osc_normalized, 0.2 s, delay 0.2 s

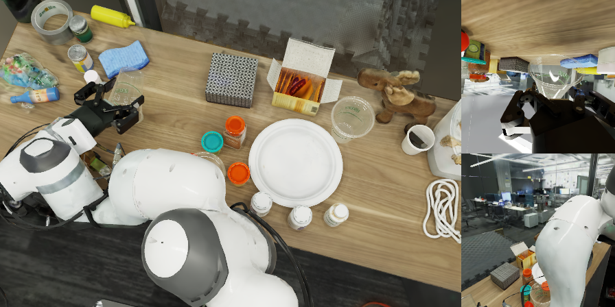R 640 404 99, 86 -37 -34, 36 93 -10, 72. Camera 259 62 1082, 28 8 -96, 26 -97 0

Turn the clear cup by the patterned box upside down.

[0.004, 0.000, 0.005, -0.004, 0.002, -0.001, -0.78]
